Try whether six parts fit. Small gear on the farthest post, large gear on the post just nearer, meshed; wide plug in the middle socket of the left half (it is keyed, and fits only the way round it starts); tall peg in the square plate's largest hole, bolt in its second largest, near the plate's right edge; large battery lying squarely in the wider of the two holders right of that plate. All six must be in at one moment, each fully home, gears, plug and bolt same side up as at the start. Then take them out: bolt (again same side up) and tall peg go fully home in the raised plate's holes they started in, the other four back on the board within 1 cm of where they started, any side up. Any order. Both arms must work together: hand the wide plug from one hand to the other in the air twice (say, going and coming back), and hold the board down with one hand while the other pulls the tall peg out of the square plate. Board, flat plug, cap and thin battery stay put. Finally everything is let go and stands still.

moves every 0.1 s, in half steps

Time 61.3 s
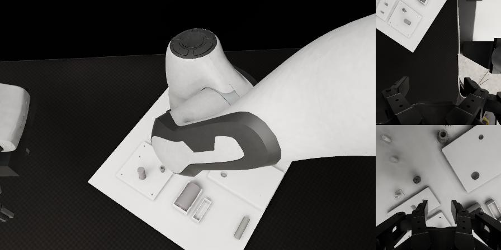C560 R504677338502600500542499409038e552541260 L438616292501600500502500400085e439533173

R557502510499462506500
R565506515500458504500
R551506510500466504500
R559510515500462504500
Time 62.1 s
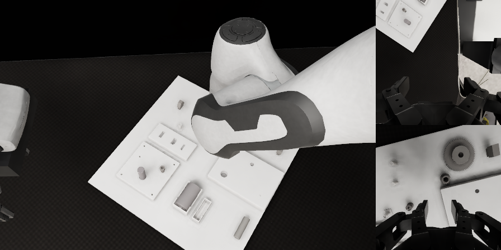C560 R522677344503600500570498428038e560541262 L438616292501600500502500400085e439533173

R536524516501466506500
R530524515501470506500
R515522512501478506500
R509522513501484506500
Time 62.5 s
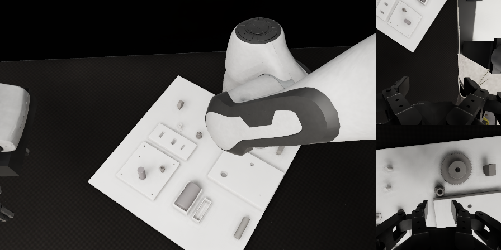C560 R528679345503600499577497437038e562542263 L438616292501600500502500400085e439533173

R505522513501488506500
R504522515503490508500
R508522517503490508500
R510522519503490506500
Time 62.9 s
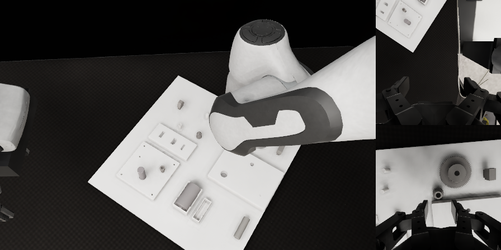C560 R530680346503600499579497438038e563542263 L438616292501600500502500400085e439533173

R510524519503490506500
R508522519503490506500
R504520517501492506500
R500516514501492506500
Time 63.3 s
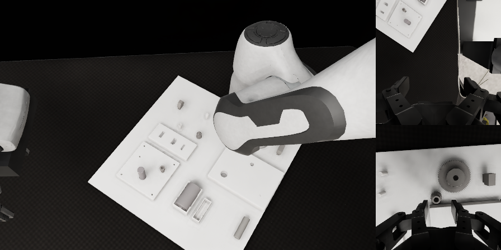C560 R531682347502600499580498440038e564543264 L438616292501600500502500400085e439533173

R498514514503494506500
R497512512503494506500
R497512512503494506500
R497512510501494506500
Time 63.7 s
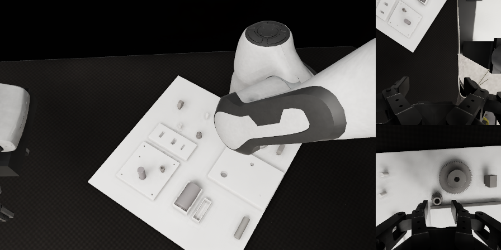C560 R531682347502600500580498440038e564544265 L438616292501600500502500400085e439533173

R497512508502494504500
R497508506
R495504506
R496500502
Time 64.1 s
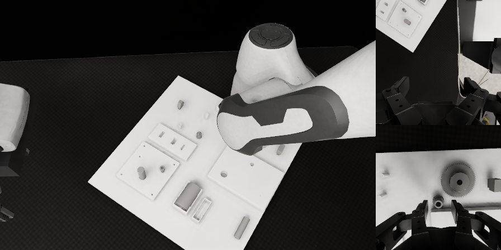C560 R531684348500600500582500442038e566545266 L438616292501600500502500400085e439533173

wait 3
R502498498
R502498498
R502498498
R502498498
R502498498
R502498498
R502498498
R502498498
R502498498
R502498498
R502498498
R502498498
R502504498
R502510498
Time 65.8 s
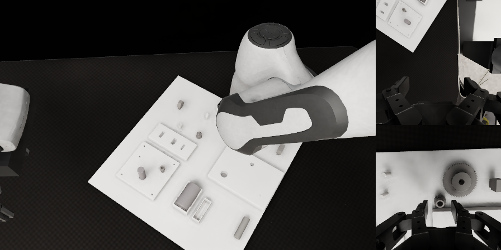C560 R531684348500600500582500443038e566545266 L438616292501600500502500400085e439533173

R502516498
R500522498
R498524498
R494524497
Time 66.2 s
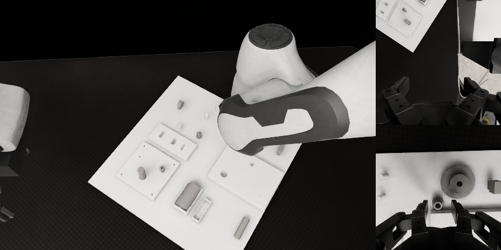C560 R532684348501600500582500443038e566545267 L438616292501600500502500400085e439533173

R492520499
R492518501
R492514501
R492514503
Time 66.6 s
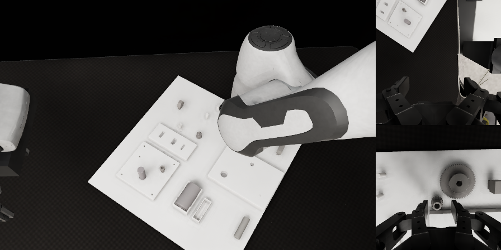C560 R532685348501600500582499443038e566546267 L438616292501600500502500400085e439533173

R492512503
R494510503
R496506504
R500502504
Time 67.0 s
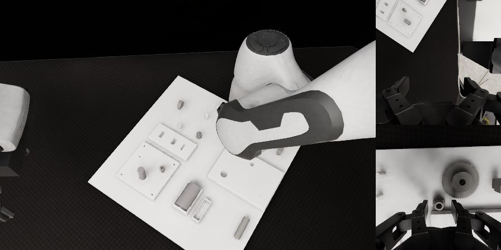C560 R531687348500600500582500442038e565547268 L438616292501600500502500400085e439533173

R500498504
R500496504
R500498504
hold
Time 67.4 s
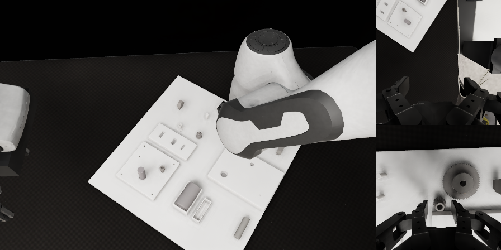C560 R531687348500600501582500442038e565547268 L438616292501600500502500400085e439533173

hold
hold
hold
R500500498500500500462
R500500498500500500462
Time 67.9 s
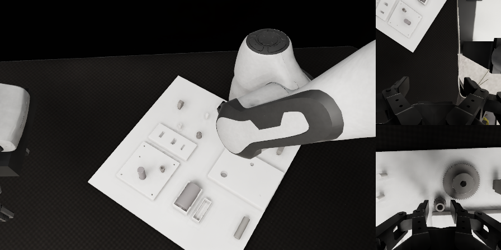C560 R531687348500600501582500442028e565547268 L438616292501600500502500400085e439533173

R500500498500500500464
R500500498500500500480
R500500498500500500486
R500500498500500500486
R500500498500500500486
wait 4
R500492498
R500484498
R500476500
R498466502
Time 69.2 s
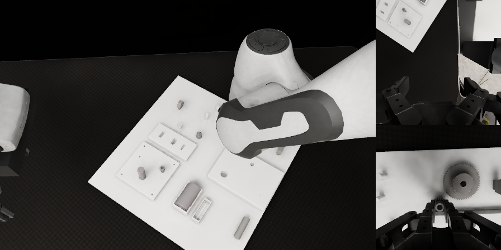C560 R531687349500600501582500442014e565547268 L438616292501600500502500400085e439533173

R490454519
R482444536
R472442555
R464446570
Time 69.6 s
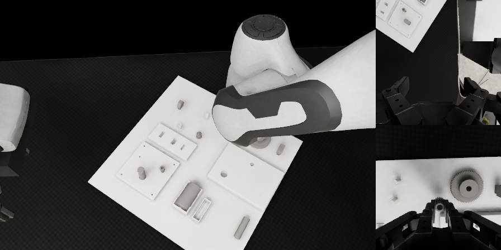C560 R529681354501600502582500443014e565547268 L438616292501600500502500400085e439533173

R460458566
R459476564496502504490
R459492558493502505490
R464500552493502507490
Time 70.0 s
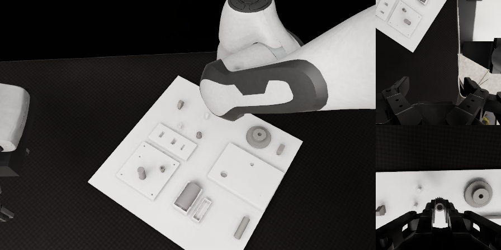C560 R525676363503600503582500443014e563549271 L438616292501600500502500400085e439533173

R469502547493504507490
R473500539493502505490
R478502532495502506490
R479502524495502506490
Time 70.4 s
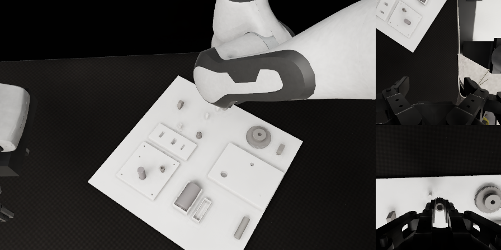C560 R522677369501600502582500442014e562553274 L438616292501600500502500400085e439533173

R482502520496502504490
R484504518496502504490
R486502519
R488502519
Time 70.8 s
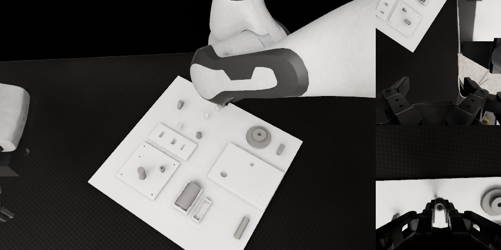C560 R520679371501600502582500442014e561556276 L438616292501600500502500400085e439533173

R491500513
R493498509
R493496505
R494494503
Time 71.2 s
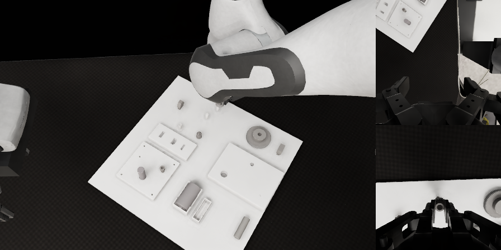C560 R520679372501600502582500442014e561557277 L438616292501600500502500400085e439533173

R496492504
R494492503
R496496502
hold
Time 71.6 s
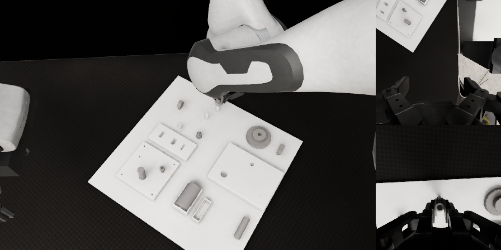C560 R519678373500600501581500441014e561557277 L438616292501600500502500400085e439533173

hold
hold
hold
hold
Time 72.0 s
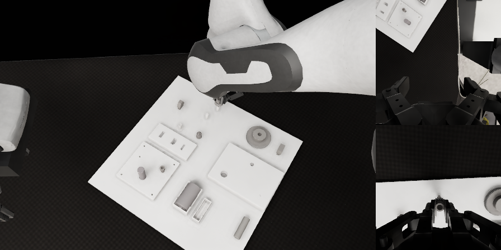C560 R519679373500600500581500441014e561557277 L438616292501600500502500400085e439533173

hold
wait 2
R500504502
R500512502
R500512502
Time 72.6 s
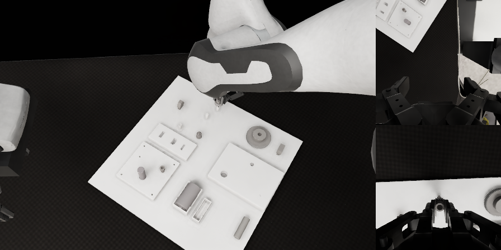C560 R519679373500600500581500442014e561557278 L438616292501600500502500400085e439533173

R500516502
R500518504
R500514504
R497512506
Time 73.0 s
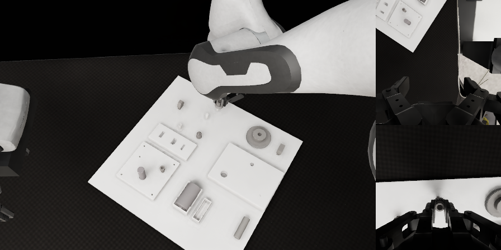C560 R520681372500600499581500442014e561558278 L438616292501600500502500400085e439533173

R497512506
R497510506
R497510508
R497508508
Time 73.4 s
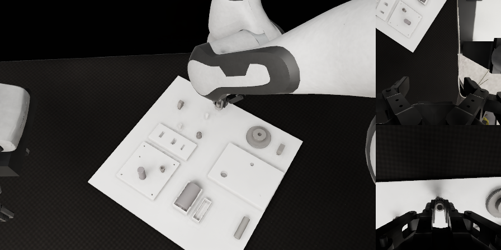C560 R519682372500600499581499442014e561559279 L438616292501600500502500400085e439533173

R499508508
R499508508
R499508508
R499508508
R499508508
R499508506
R500504504
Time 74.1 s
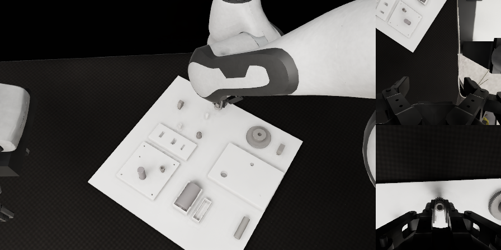C560 R519684373499600500581501442014e560560279 L438616292501600500502500400085e439533173

hold
R500496502
R502496500
R502496500
R502496500
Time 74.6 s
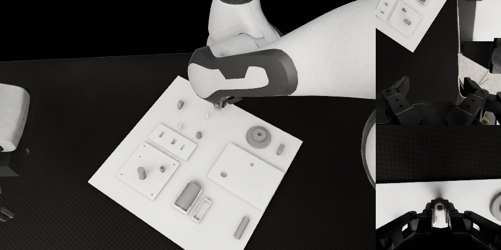C560 R519684373499600500581501442014e560560279 L438616292501600500502500400085e439533173

R502504500
R502510500
R502510500
R502514500
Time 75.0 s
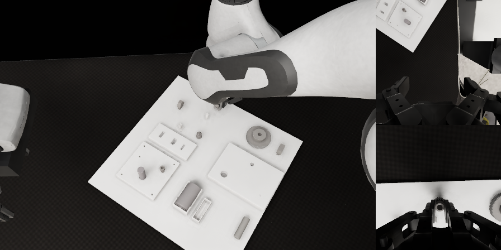C560 R519684373500600500582500442014e560560280 L438616292501600500502500400085e439533173

R502518500
R502520500
R500522500
R500522500
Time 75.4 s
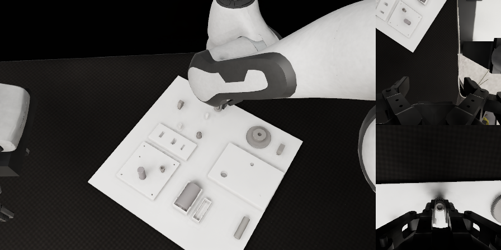C560 R519686373500600501582500443014e560561280 L438616292501600500502500400085e439533173

R500520500
R500516500
R500510500
R500510500
R500510500
R500510500
R500510500
R500510500
R500510500
R500504500
R500498500
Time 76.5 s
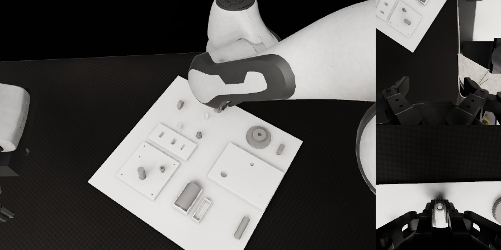C560 R519687373500600501582501443014e560561280 L438616292501600500502500400085e439533173

R500498500500502500520
R500498500500502500520
R500498500500502500520
R500498500500502500510
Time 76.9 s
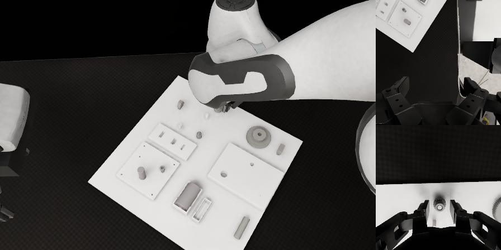C560 R519687373500600501582501443034e560561280 L438616292501600500502500400085e439533173

hold
hold
hold
hold
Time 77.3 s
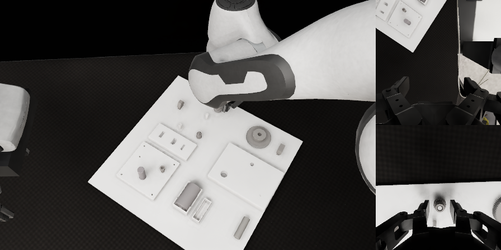C560 R519687373500600501582501442034e560561280 L438616292501600500502500400085e439533173

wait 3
R500486498
R500474498
R500462498
R501452494
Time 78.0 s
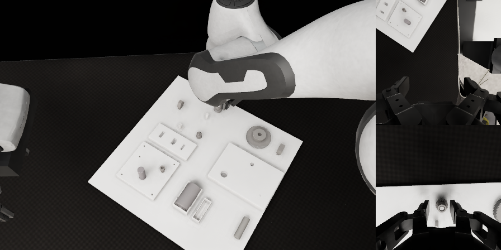C560 R519685374500600502581501442034e560561280 L438616292501600500502500400085e439533173

R506444485
R513442477
R535452456494500499505
R556464432494500501505
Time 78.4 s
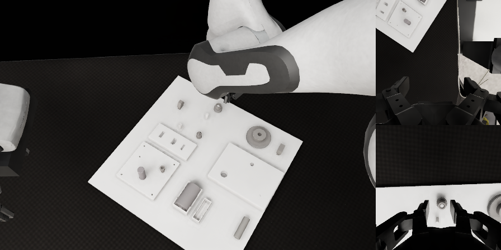C560 R520679375501600503581501442037e560558278 L438616292501600500502500400085e439533173

R554478430494500503500
R561488418494500503516
R564494415495498506516
R566498413495496506514
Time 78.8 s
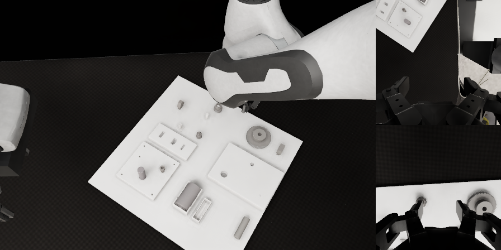C560 R529679368502600501580499440054e564553274 L438616292501600500502500400085e439533173

R566502413497496506505
R559502418497496506500
R548500427497496506500
R539498436497496506500
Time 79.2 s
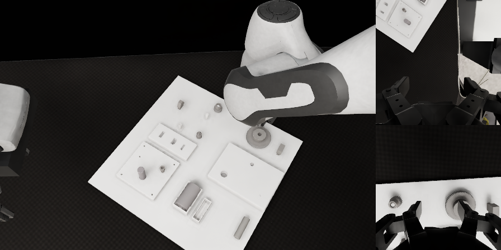C560 R538682360502600501580499440058e567549270 L438616292501600500502500400085e439533173

R530494445497496506500
R525496453499496506500
R521498458500496504500
R518500462500496504500
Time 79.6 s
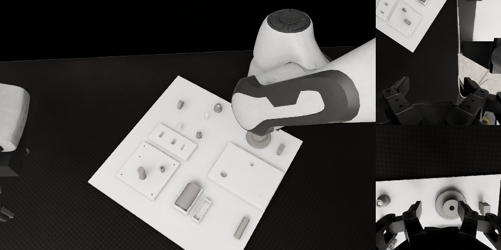C560 R541683356501600501580499440058e568547269 L438616292501600500502500400085e439533173

R518500464498496504500
R522500466
R524500468
R521498472
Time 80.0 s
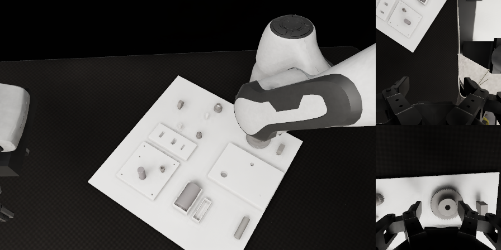C560 R542685354501600500580499440058e569547269 L438616292501600500502500400085e439533173

R517494476
R513492477
R512490479
R512490479
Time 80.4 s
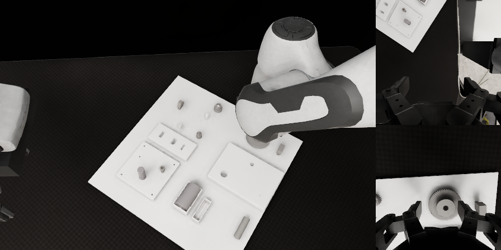C560 R543685354501600500580499441058e569547268 L438616292501600500502500400085e439533173

R512490479
R510490481
R506490485
R501492490
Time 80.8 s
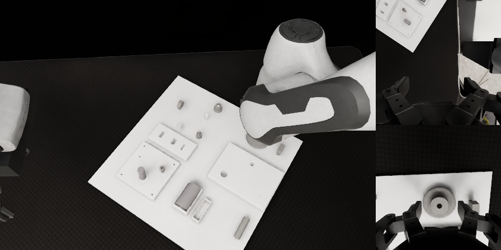C560 R544684351500600500581500442058e570545267 L438616292501600500502500400085e439533173

R496496496
R496500500
R496502504
R496504504
R496504504
R496504504
R496504504
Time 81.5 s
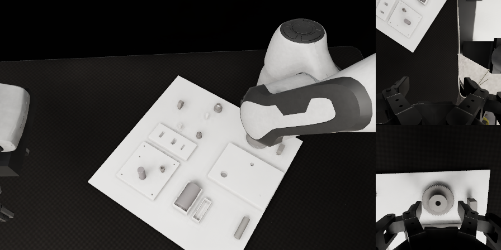C560 R544684351500600500581500442058e569545266 L438616292501600500502500400085e439533173

R498504504
R498504504
R500504504
R500504504
R500504504
R500504504
R500504504
R500504504
R499504506
R500502504
hold
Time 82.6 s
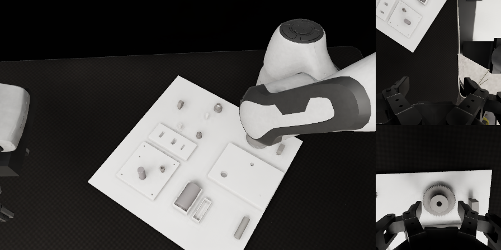C560 R544684351500600500581500442058e569545266 L438616292501600500502500400085e439533173

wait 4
R500504500
R500510500
R500516500
R500522502
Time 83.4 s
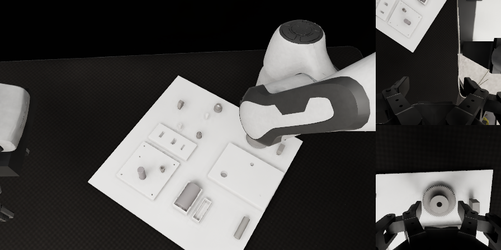C560 R544685351499600499581500442058e570546267 L438616292501600500502500400085e439533173

R500518502
R502512504
R504506504
R506502505
